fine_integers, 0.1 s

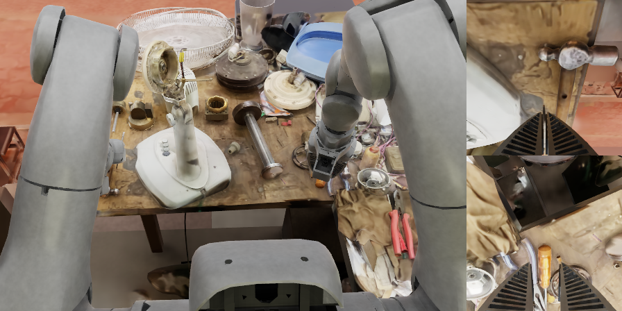R 495 -233 78, 25 -12 -96, 41 91 0, 37. L 575 307 51, 59 0 -81, 1 100 0, 4. Camera -121 36 868, 65 -4 -76, -4 -100 1
49498,-23308,7780,6066,27988,-859,3677,57467,30670,5073,106,25158,-29,364

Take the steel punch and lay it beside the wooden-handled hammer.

49501,-23305,7780,6073,27988,-858,3790,57557,30674,4765,23,25115,-1,0
